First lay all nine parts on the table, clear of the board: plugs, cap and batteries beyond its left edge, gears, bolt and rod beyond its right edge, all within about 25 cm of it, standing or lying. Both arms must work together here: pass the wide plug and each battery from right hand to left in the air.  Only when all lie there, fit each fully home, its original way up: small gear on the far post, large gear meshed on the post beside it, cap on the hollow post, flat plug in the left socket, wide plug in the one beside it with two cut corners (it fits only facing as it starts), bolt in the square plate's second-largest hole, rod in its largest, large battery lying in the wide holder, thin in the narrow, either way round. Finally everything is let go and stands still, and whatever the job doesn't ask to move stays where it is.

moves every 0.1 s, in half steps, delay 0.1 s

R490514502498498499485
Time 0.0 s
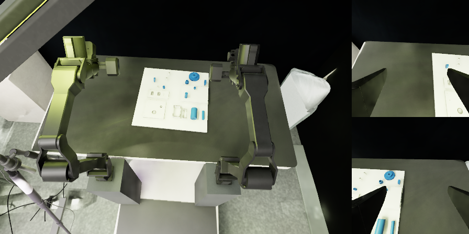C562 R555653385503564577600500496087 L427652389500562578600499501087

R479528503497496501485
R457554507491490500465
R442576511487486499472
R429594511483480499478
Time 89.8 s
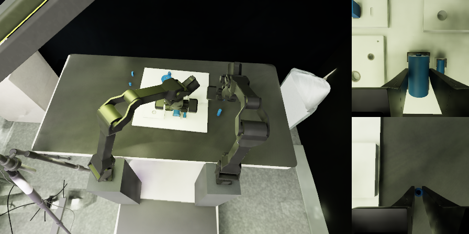C562 R561709390503592538599501490008 L502713373502596527600500492025

L500512500493500501490
L500510500
L502504501
hold
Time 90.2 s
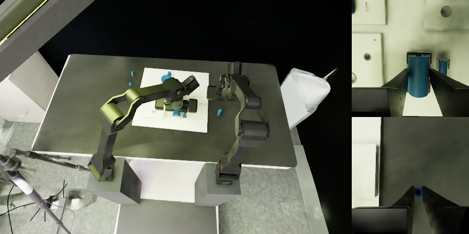C562 R561709390503592538599501490008 L502715374502597524600500492025

hold
hold
hold
L501500498500500500514
L500500500500500500514
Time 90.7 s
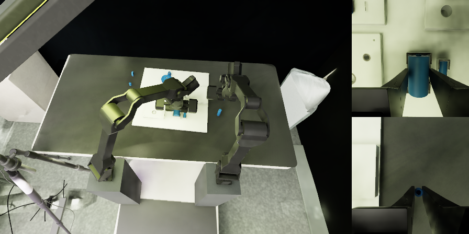C562 R561708390503592538599501490008 L502715374502597524600500492025

L498498499500500500513
hold
L498484499
L496474498
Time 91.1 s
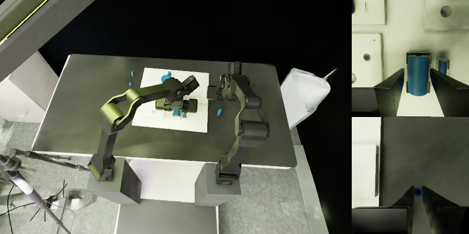C562 R561708390503592538599501490008 L502715374502597524600500492037

L477464511
L457462526503502499500
R488486497 L423476548505502498500
R476470495500496500493 L399490561506502496500
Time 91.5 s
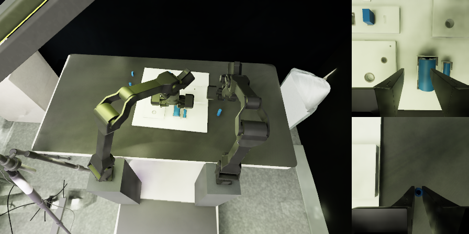C562 R561708390503592538599501490008 L496708377503597525600499492037

R441460490500484500493 L386500570509500495500
R412458486500476500493 L386498570511500496500
R382474483500466500493 L386498570512502499500
R368490480500460500493 L385498572513502500500
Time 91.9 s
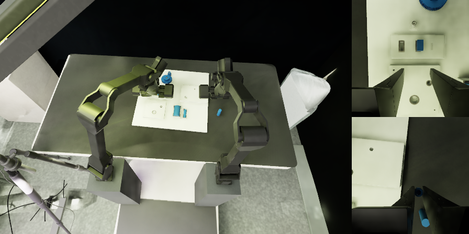C562 R547701388498592538600501502008 L473708391506595531600497491037

R362498478500458500493 L385498572514502502500
R362500478500458500493 L386500570514502502500
R362498478502456501493 L399508561512500503500
R362498478502456501493 L413518554510500502500
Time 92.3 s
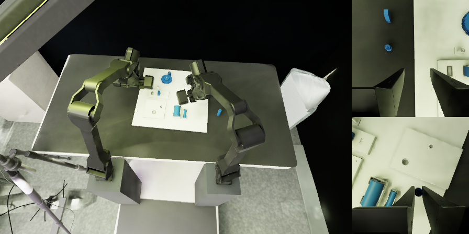C562 R520700384487592536595501531008 L450708406506592539599498490037

R366502480500458500493 L446522536507500503500
R371508480500460500493 L468520521
R398526483500470500493 L490514507
R422542488500480500493 L497506501
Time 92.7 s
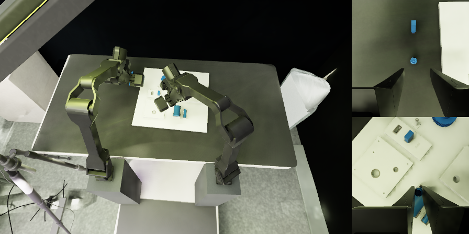C562 R495702380478592531583501556008 L440712412504590543599500490037

R454540494502490501493
R473530496
R489516499
R498506499
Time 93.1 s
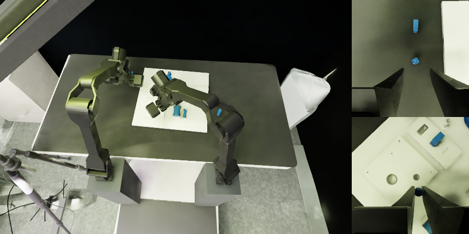C562 R486709378475592530578501562008 L440712412504590543599500490037

hold
hold
R496502505505500504493 L503506508500502500495
R490504511510500507493 L502518514498502499495
R487506518515500511493 L501526521500500500494
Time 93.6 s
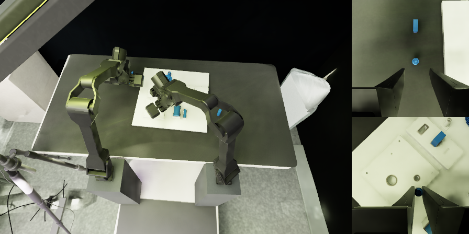C562 R485710379474591531578501562008 L440713413505590543599500489032

R486508520517500515493 L504528524
R491508515515500511493 L504526520
R494510508506500505493 L504522515
R499508502 L500514509
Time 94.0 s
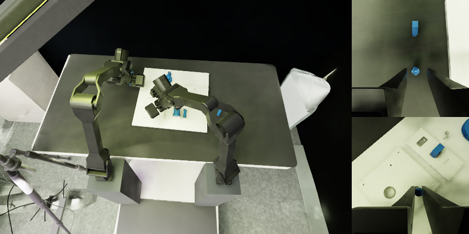C562 R483711382467585540579501562008 L441718417505590543599500489028

R504510497 L500508504
R504506495 L499502502500500500472
R504504495498500499493 L500500500500500500472
R504504497494500495493 L499498502500500500485
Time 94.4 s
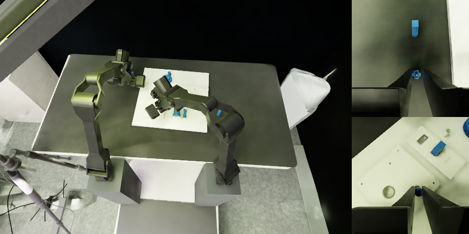C562 R484713382467585541579501562008 L441720418505590543599500489011

R503504499489500490493 L499500502500500500492
R499504502487500490493 L499500502500500500492
R500506500486500487493 L500502500500500500492
R499508502487500490493
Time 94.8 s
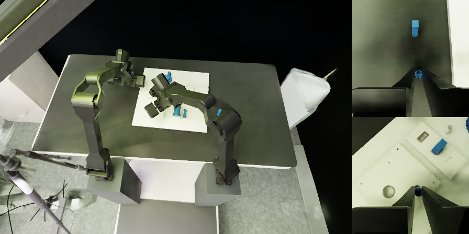C562 R483713382471589535579501562008 L441720418505590543599500489008

R498510504490500493493
R499510502
R499506502
hold
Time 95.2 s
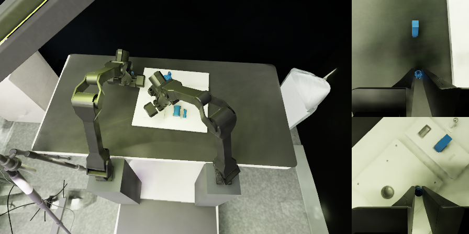C562 R483715382475592530579501562008 L441720418505590543599500489008

hold
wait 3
R500500500500500500517
R502500501500500500517
R500498500500500500516
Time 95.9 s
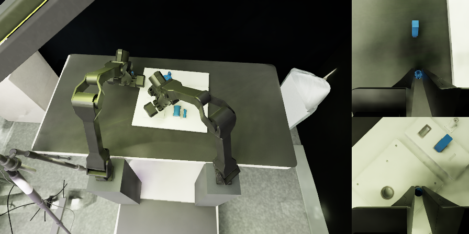C562 R483715382476592529579501562018 L441720418505590543599500489008

hold
R503486499 L501494498
R504472497 L501486498
R523456493502504501512 L508464497
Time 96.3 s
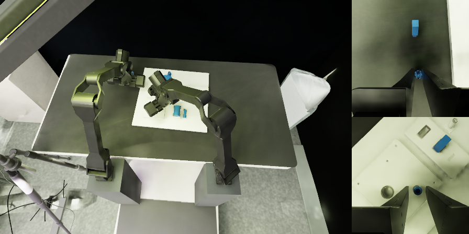C562 R483713382476592529579501562024 L441720417505590542599500489008

R543448489500508500512 L518448495500504500492
R583458483500520500508 L551448486501512498492
R609474478500530500500 L576456478501518498492
R628492476498538499500 L604474471502528501492
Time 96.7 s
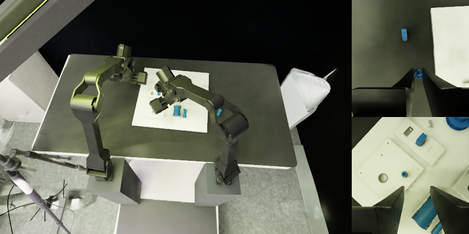C562 R494704380478592532584501555037 L447711416507590542599500484008

R632498477498540499500 L615488470502532501492
R635502475498540499500 L607502470500528500492
R635504475498540499500 L593508475500524500492
R635502475500542500500 L560510484500516500492
